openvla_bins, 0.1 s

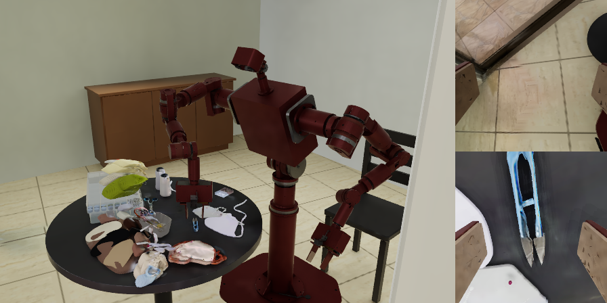R -133 256 1647, -1 94 34, -100 -1 -1, 56. L 330 410 1512, -52 84 -16, -42 -9 90, 74. Base. Camera 850, 0 -94 -34

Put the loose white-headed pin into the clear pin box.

128 128 128 128 128 128 194 128 128 128 128 128 128 255 128 128 128
